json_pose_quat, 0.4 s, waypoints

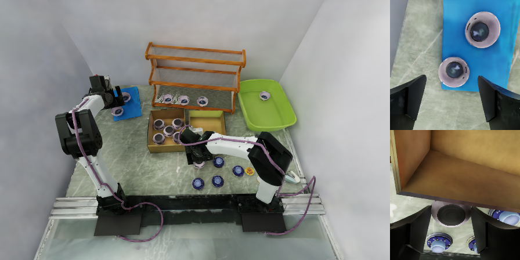R 210 -38 25, 32 5 -95, 20 -98 2, 64. L 511 428 89, 67 21 -72, 29 -96 0, 87. Camera -129 6 854, 53 -3 -85, -2 -100 2
{"right": {"position": [0.210, -0.038, 0.025], "rotation": [0.008, -0.981, -0.103, -0.163], "gripper": 0.064}, "left": {"position": [0.511, 0.428, 0.089], "rotation": [0.057, -0.916, -0.137, -0.372], "gripper": 0.087}}

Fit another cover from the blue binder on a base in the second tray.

{"right": {"position": [0.208, -0.039, 0.058], "rotation": [0.029, -0.973, -0.141, -0.180], "gripper": 0.050}, "left": {"position": [0.513, 0.427, 0.058], "rotation": [0.052, -0.894, -0.135, -0.424], "gripper": 0.088}}
